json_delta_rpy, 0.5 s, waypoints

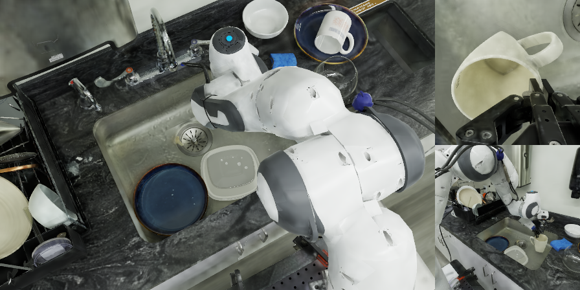R 648 -91 -7, 14 -10 -98, 36 93 -5, 6. Camera 154 196 999, 34 -17 -92, -45 -89 0

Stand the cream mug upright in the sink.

{"arm": {"position": {"x": 37.1, "y": -6.3, "z": -10.3}, "rotation": {"roll": -0.9, "pitch": -1.9, "yaw": -1.4}, "grip": 0.01}}
